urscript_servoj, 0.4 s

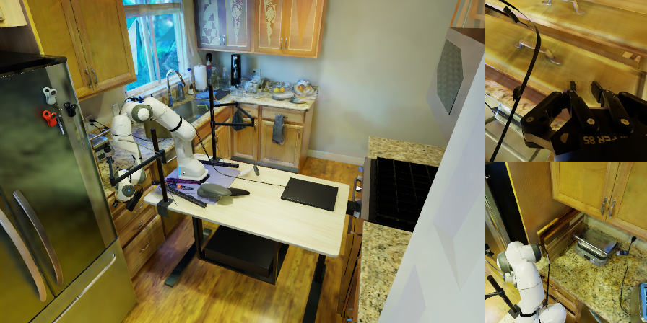R joints 59 41 10 -126 -81 120 130, 311 359 -84, 71 -34 -62, 4 90 -44, 29. Camera -1023 1468 1090, 32 -80 -50, -93 -38 0
servoj([1.0250, 0.7242, 0.1674, -2.1961, -1.4114, 2.0996, 2.2744])
rq_move(165)

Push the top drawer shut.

servoj([1.0519, 0.8446, 0.1339, -2.0686, -1.4368, 2.0498, 2.2953])
rq_move(163)
